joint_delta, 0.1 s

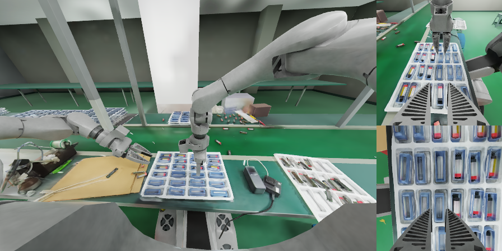R joints 30 -12 -124 -105 96 -57 11, 143 -16 65, 0 0 -100, 100 -6 0, 32. L joints -47 82 162 -91 -52 -21 -66, 154 249 152, 0 -76 -65, -100 0 0, 39. Base. Camera -236 24 577, 86 2 -50, 1 -100 -2

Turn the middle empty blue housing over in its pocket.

R500500498500498502500502 L500500500500500500500501 B500500500
